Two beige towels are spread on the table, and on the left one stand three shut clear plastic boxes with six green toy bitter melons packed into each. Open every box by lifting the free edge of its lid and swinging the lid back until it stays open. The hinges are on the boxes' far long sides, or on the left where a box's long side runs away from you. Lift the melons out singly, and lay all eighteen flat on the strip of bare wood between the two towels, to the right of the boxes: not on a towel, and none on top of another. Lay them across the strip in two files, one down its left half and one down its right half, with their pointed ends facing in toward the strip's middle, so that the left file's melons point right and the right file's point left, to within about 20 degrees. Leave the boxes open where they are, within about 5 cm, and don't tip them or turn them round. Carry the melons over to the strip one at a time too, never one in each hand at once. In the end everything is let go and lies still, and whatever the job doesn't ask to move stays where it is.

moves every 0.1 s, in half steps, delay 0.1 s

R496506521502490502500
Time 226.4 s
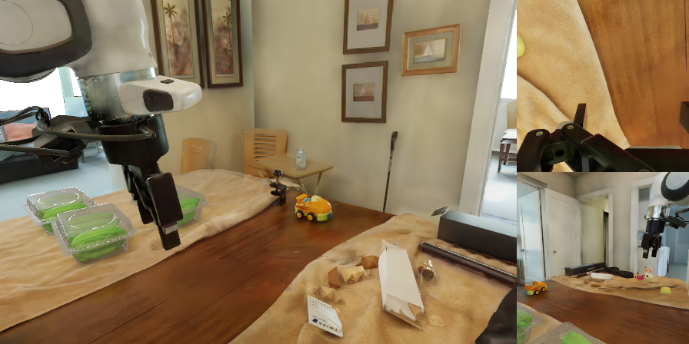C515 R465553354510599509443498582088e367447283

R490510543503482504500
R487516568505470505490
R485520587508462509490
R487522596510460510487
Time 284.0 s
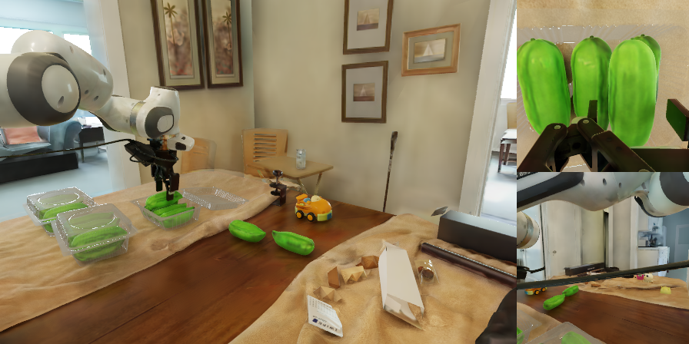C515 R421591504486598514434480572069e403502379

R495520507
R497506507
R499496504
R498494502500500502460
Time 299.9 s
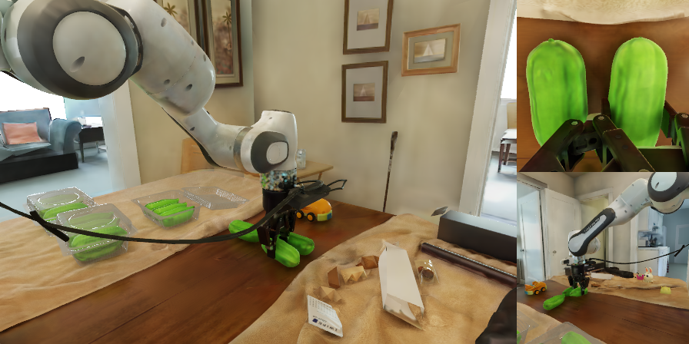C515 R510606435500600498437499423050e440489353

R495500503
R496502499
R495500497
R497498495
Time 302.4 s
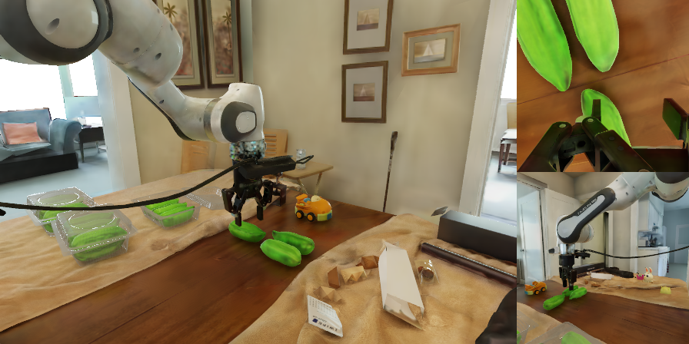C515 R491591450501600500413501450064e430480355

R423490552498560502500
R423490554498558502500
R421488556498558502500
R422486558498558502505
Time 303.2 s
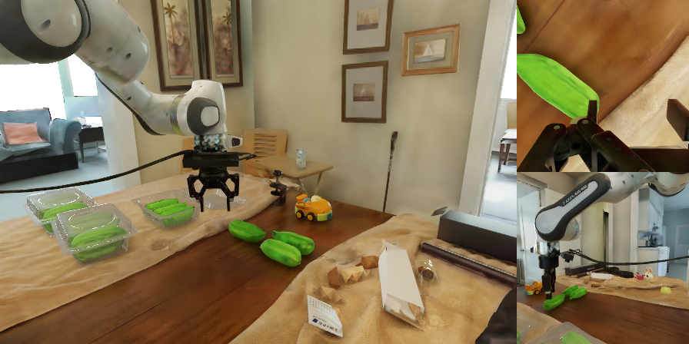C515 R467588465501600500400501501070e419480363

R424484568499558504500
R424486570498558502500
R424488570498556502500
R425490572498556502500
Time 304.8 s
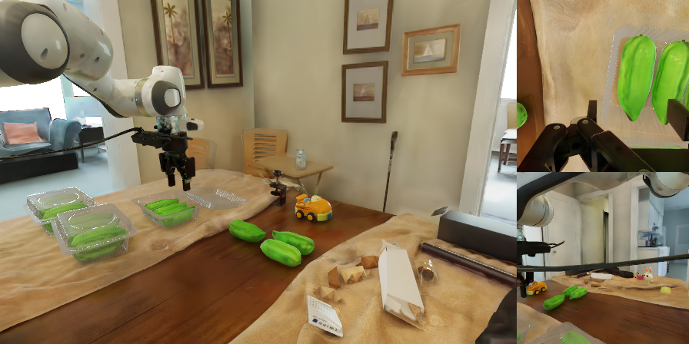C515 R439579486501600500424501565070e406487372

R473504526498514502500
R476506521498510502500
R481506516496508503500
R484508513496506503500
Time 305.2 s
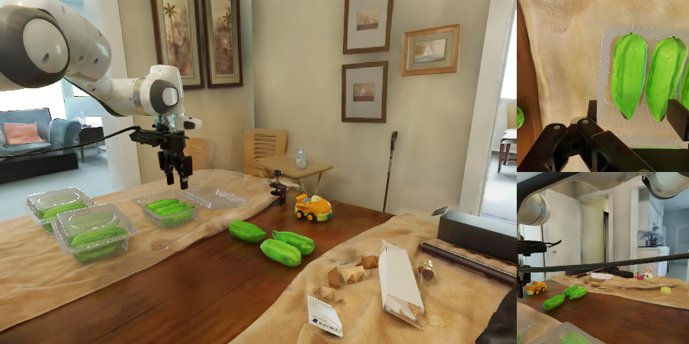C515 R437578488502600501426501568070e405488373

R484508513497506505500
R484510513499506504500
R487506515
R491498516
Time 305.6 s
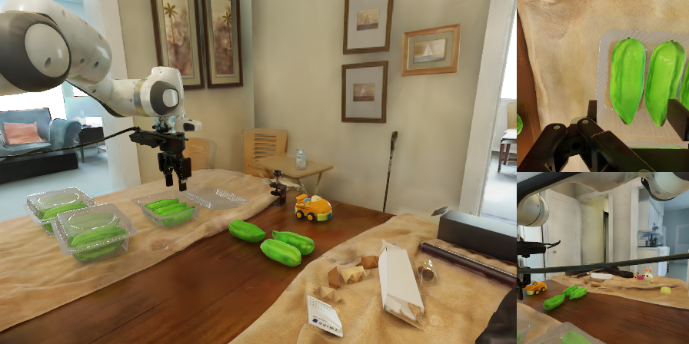C515 R436580488500600499428501569070e405490374

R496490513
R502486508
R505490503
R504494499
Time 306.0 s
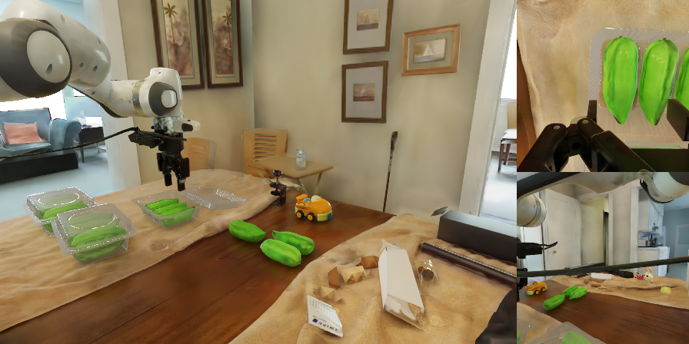C515 R435579490500600500428500570070e404492375

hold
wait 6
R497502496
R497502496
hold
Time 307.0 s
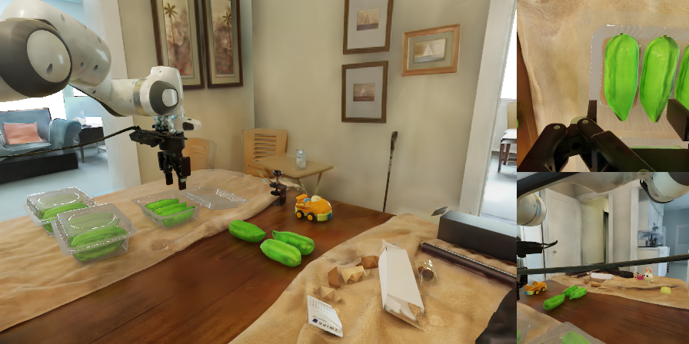C515 R435579490500600500429500570070e404492375

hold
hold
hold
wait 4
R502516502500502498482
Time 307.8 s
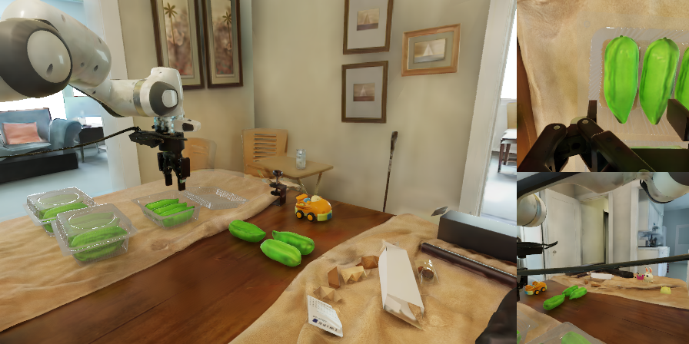C515 R435579490500600499429500570070e404492375

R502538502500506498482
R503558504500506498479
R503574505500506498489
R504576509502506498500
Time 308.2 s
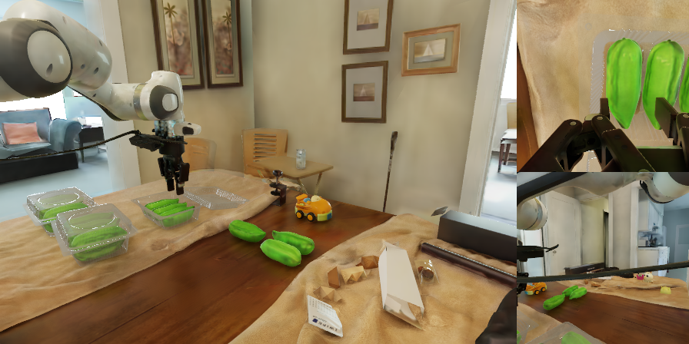C515 R435583489499600499429500570047e404492375

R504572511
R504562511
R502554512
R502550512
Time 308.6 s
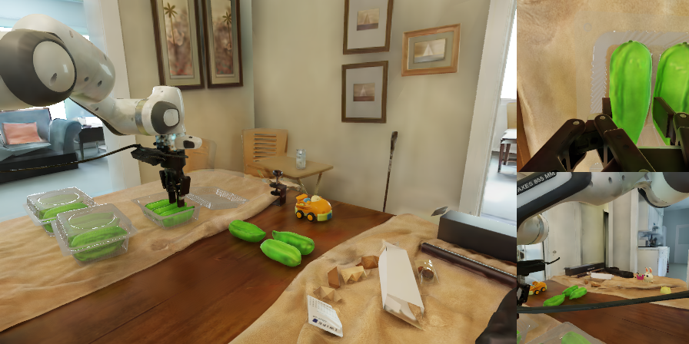C515 R435593488500600499429501571046e405495376

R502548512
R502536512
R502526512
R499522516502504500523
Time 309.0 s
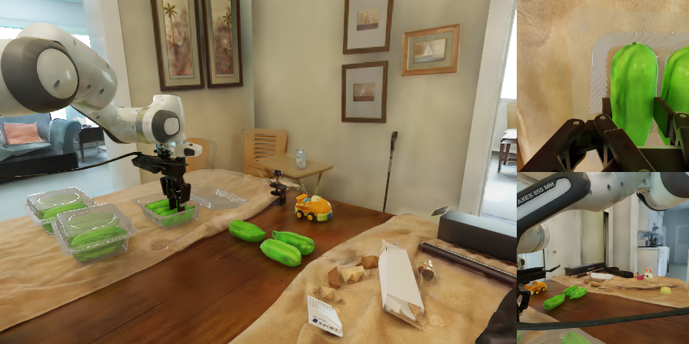C515 R435597489500600499430501571046e405497377

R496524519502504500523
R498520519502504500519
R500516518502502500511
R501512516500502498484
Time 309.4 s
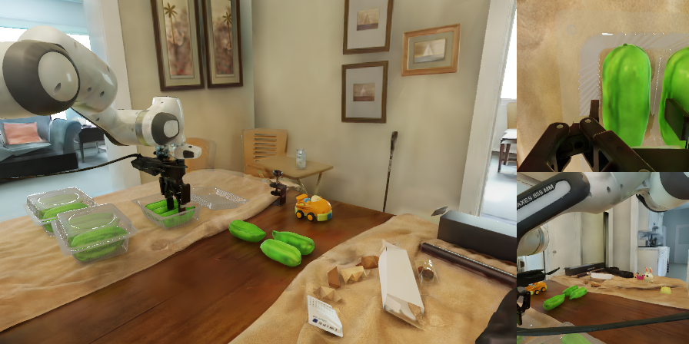C515 R434599489499600499430500572067e405498378

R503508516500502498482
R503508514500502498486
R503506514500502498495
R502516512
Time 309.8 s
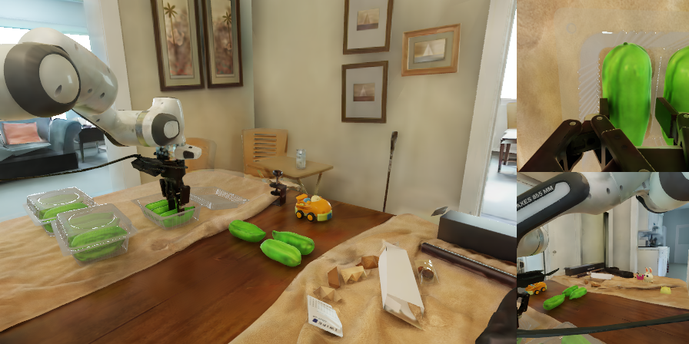C515 R434599489500600500430500572050e405499378

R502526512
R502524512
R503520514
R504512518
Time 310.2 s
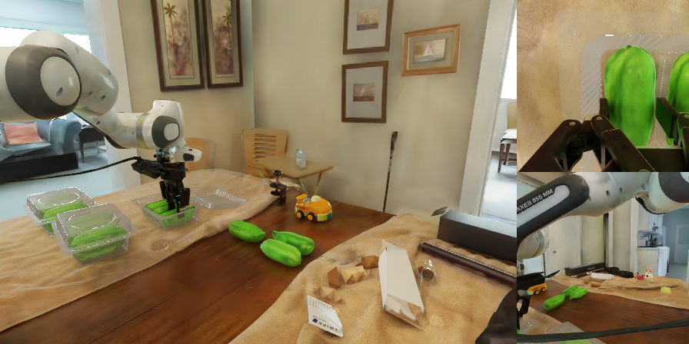C515 R434601489499600499430500572051e405500378

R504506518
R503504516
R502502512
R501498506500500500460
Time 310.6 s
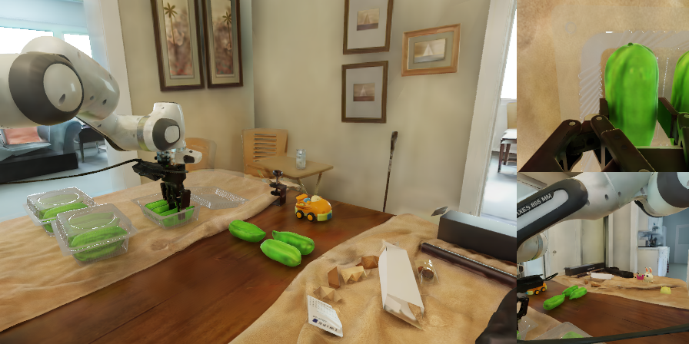C515 R434603491500600500431500572051e405502379

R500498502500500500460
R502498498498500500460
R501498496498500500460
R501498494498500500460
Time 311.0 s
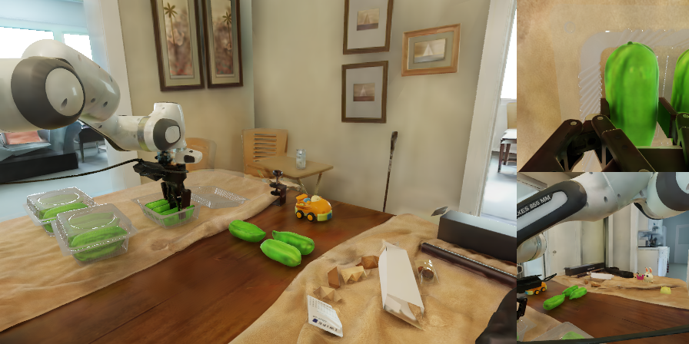C515 R434603492500600500431500572049e405504379

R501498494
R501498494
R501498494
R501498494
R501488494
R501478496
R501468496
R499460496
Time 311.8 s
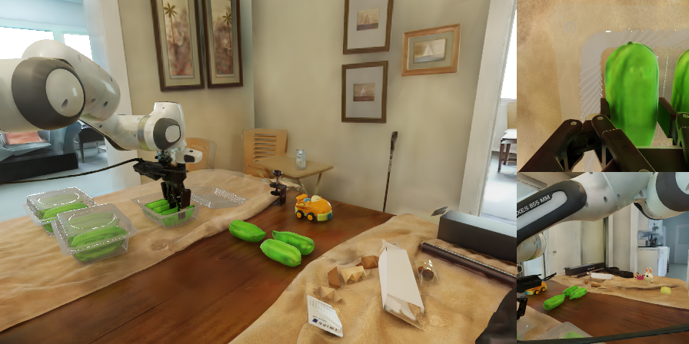C515 R434602491500600499431500572049e405504379

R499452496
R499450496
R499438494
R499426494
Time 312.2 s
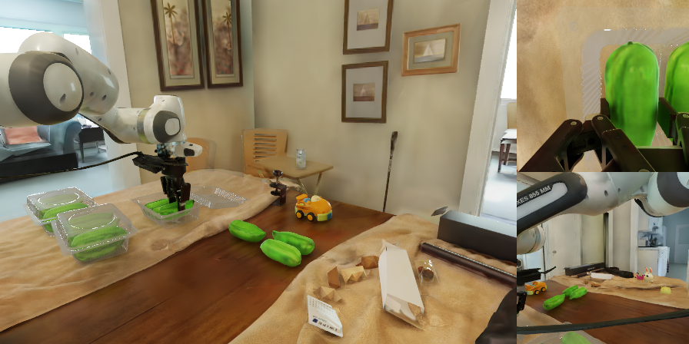C515 R434597492499600499431500572049e405501378

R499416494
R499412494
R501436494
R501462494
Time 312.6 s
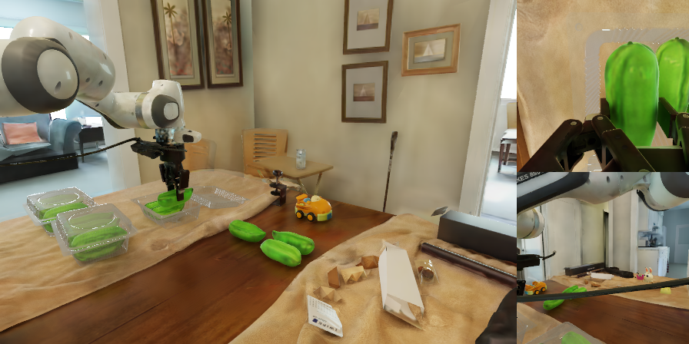C515 R434586492499600499431500572049e405497377

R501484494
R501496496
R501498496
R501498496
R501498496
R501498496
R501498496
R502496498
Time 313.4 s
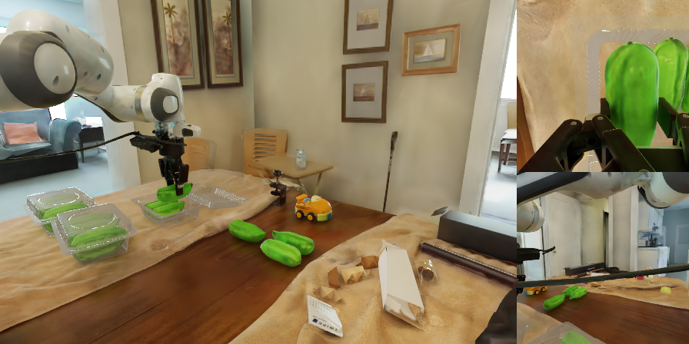C515 R434583491499600499431500572049e405495376

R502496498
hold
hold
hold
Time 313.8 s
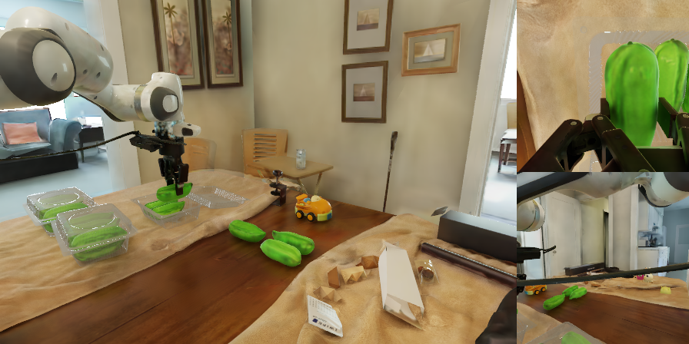C515 R434583491499600499431500572049e404494376

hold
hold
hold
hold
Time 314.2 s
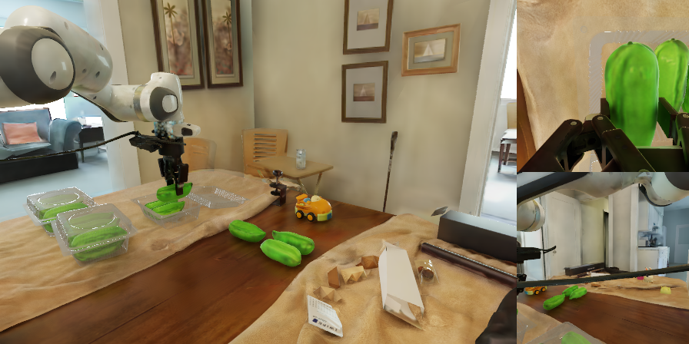C515 R434583491500600499431500572049e404494376

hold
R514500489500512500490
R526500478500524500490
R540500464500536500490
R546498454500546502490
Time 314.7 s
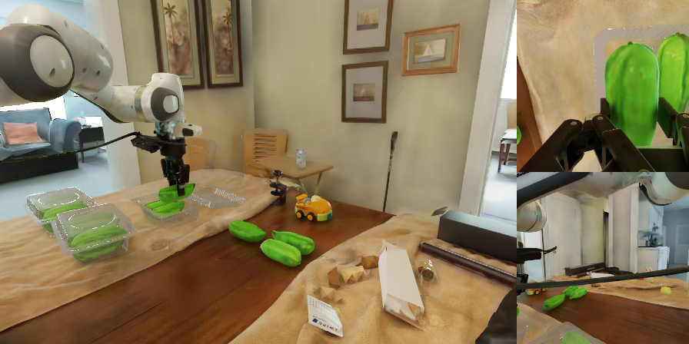C515 R437583489501600499436501577049e405493375

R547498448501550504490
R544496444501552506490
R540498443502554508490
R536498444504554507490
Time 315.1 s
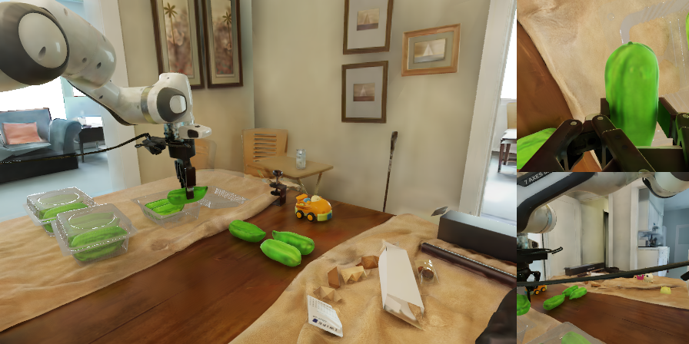C515 R447583482504600498457503590049e406487373

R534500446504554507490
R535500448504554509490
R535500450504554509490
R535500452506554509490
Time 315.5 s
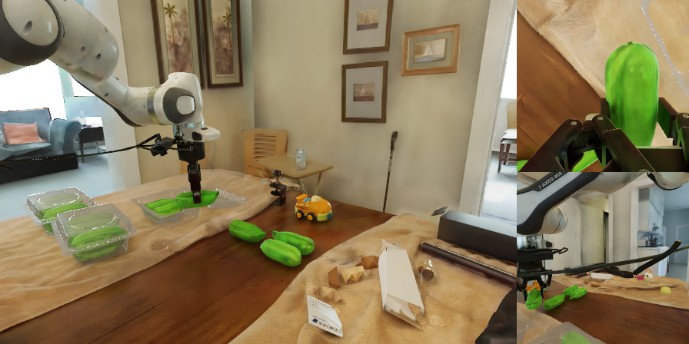C515 R455583474504600498484503599049e407482369

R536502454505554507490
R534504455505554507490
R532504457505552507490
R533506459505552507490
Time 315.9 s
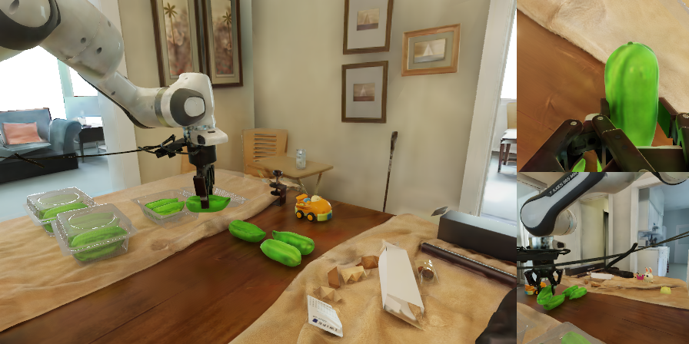C515 R464584465503600498512502599049e408478366

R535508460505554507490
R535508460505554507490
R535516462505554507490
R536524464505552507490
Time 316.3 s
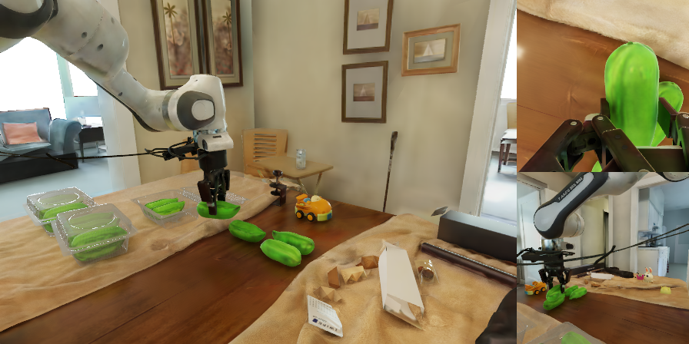C515 R472586457503600497539501592049e409476364

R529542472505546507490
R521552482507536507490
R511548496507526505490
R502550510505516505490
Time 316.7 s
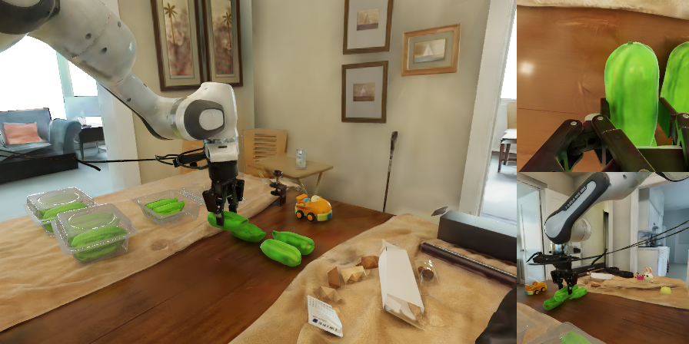C515 R478591449502600498558501581049e410476364

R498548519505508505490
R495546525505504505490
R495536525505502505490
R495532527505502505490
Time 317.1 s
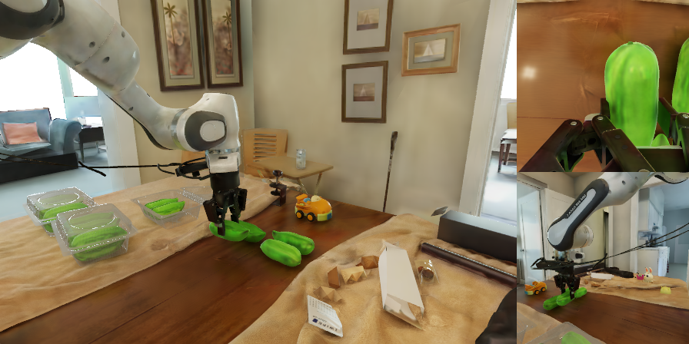C515 R479596448502600497562501578049e411477365

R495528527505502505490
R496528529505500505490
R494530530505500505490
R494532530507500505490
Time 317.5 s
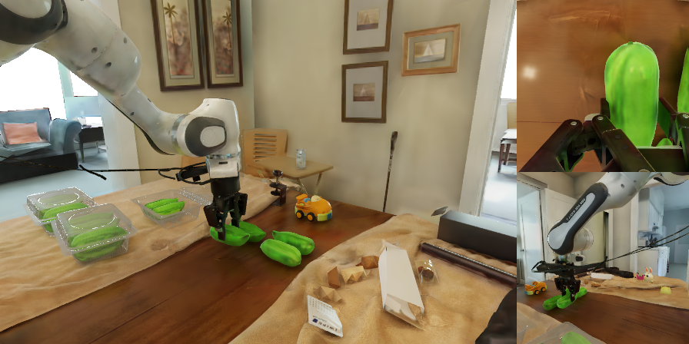C515 R479599447502600497563501578049e411479365

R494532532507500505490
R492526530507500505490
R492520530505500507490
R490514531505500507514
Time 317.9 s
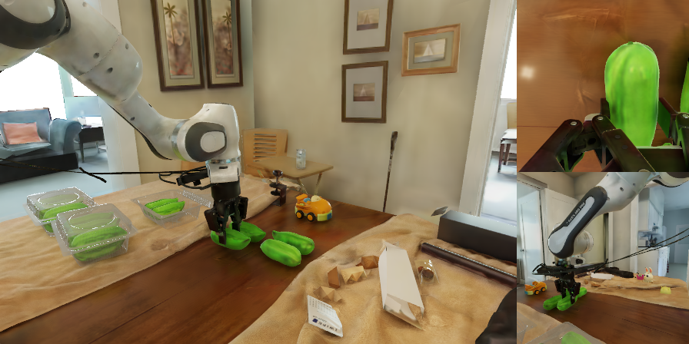C515 R479602447503600497563500578049e412480366

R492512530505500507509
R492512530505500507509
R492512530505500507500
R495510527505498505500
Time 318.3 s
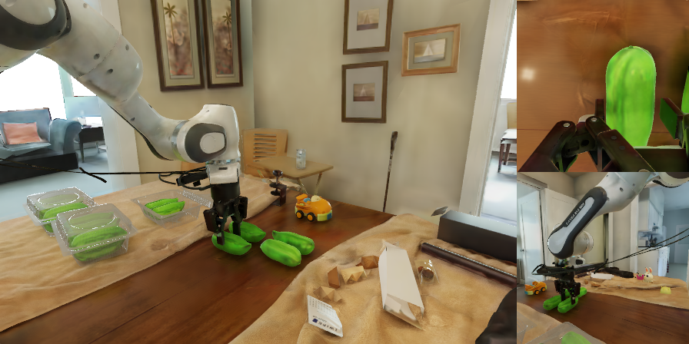C515 R478602448502600498563501577058e412480367

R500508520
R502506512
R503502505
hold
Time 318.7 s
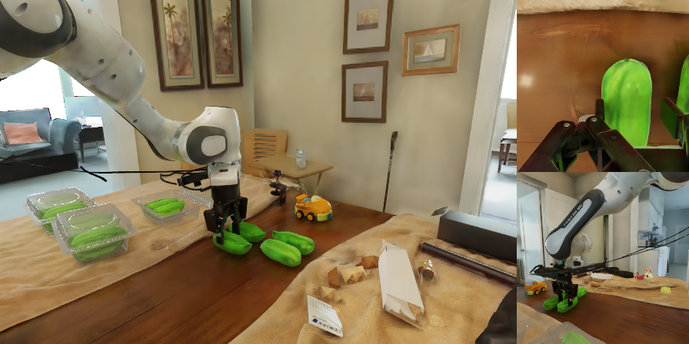C515 R478604451500600500563500577058e413482367

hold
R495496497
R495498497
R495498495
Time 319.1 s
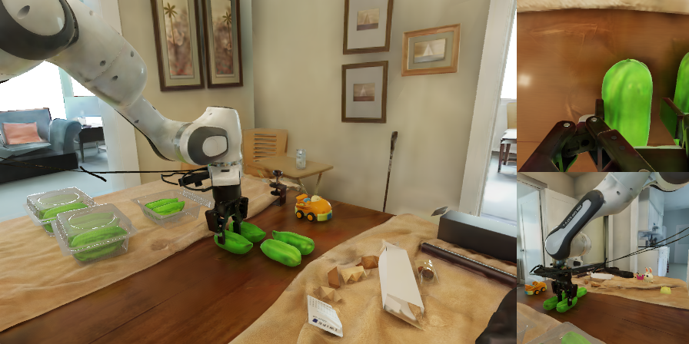C515 R479604452500600500563500578058e413483368

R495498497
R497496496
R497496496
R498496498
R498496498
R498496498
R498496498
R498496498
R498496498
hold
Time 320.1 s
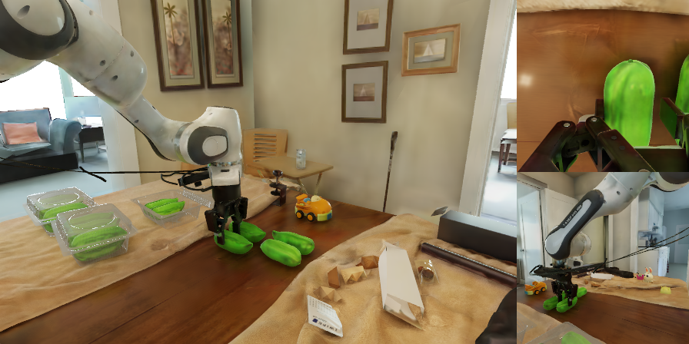C515 R478604451500600500562500578058e413483368

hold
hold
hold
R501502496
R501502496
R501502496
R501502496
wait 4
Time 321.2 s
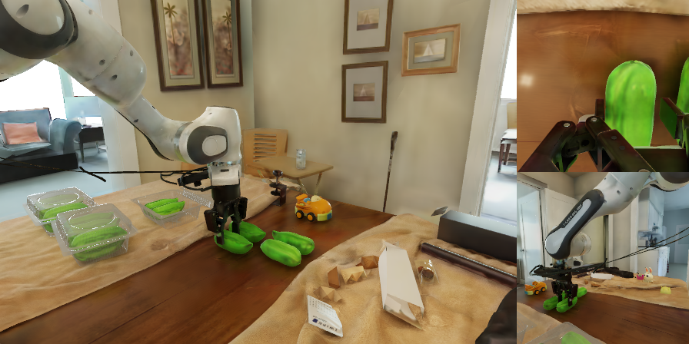C515 R478604451500600500562501578058e413482367

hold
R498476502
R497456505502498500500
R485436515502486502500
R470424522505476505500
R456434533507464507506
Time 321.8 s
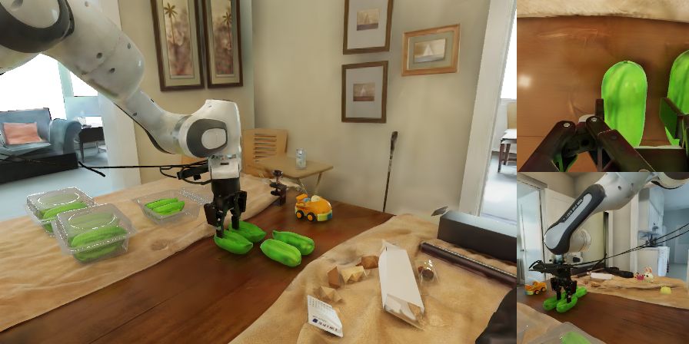C515 R477598453499600502560499580058e412480366

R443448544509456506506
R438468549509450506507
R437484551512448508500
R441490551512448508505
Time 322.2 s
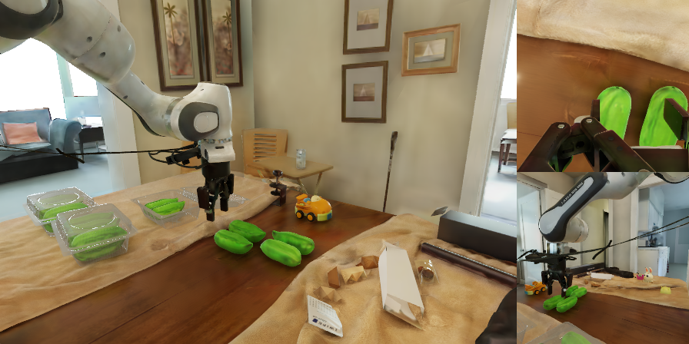C515 R469589460496600506542496591066e411476364

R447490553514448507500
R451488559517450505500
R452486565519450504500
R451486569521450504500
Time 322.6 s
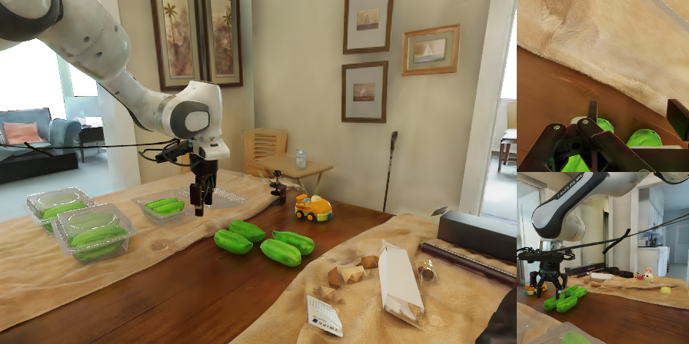C515 R459588466490599510517492598069e411475363

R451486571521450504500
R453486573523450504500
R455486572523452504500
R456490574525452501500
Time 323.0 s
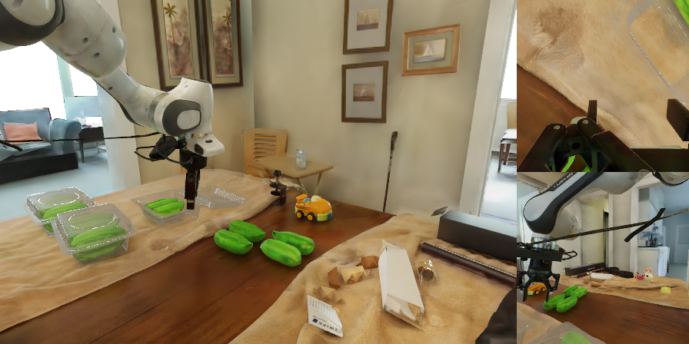C515 R449585474485598515491484598069e411476363

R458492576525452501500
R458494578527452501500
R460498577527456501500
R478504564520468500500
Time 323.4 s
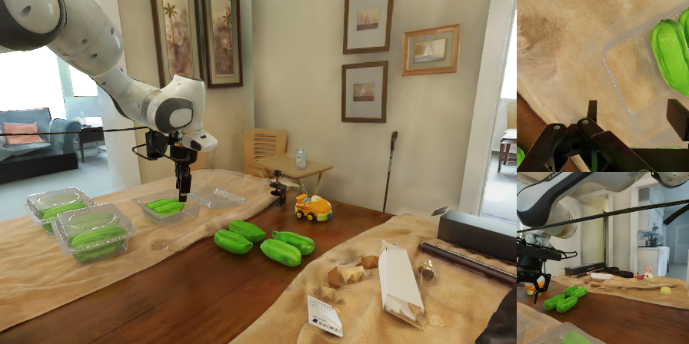C515 R440581482480596521466474590069e411476364

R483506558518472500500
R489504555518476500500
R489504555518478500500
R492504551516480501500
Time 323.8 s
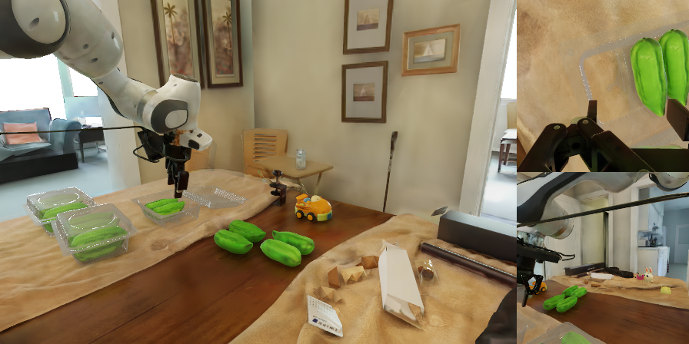C515 R434580487477594524452468582069e412478365

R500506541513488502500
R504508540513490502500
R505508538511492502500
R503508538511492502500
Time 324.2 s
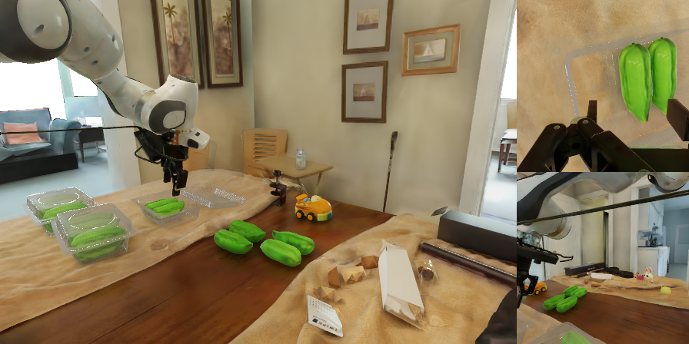C515 R431580490476593526445465576069e412478365

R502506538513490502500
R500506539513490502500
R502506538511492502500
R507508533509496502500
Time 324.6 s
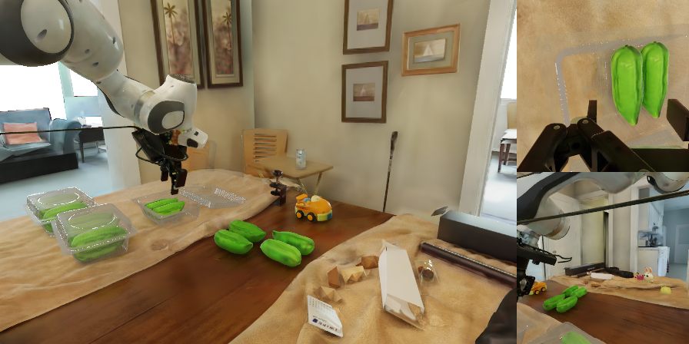C515 R429579492474593527441463572069e412479366

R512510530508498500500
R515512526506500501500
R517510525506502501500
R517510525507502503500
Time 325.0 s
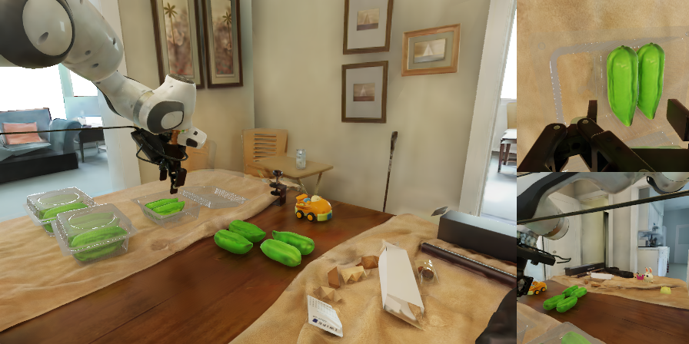C515 R428579493474592528439462570069e412480366

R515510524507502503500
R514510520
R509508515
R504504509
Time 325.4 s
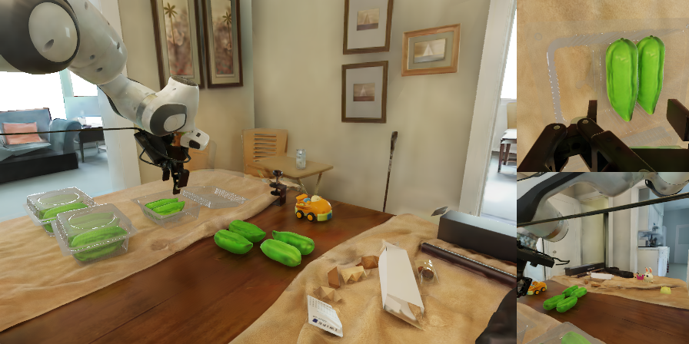C515 R430580495474592530440460569069e413481367

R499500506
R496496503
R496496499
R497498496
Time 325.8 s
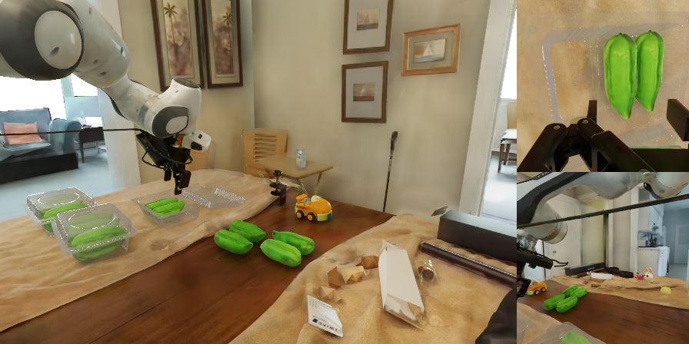C515 R430580496473591531441459569069e414483367

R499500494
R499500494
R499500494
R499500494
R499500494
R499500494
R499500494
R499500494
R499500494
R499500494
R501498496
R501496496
